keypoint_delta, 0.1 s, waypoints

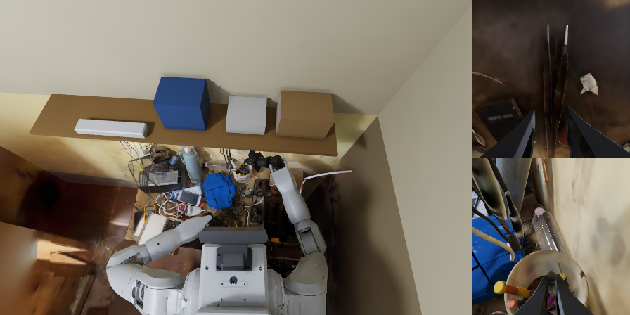R 37 1251 609, -79 52 33, 38 0 93, 7. L -170 1460 262, 1 100 0, -87 1 -49, 27. Camera 1477, -2 89 45, 100 2 0

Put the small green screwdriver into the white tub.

R495555500502500506498500494 L500510500496500498504500502
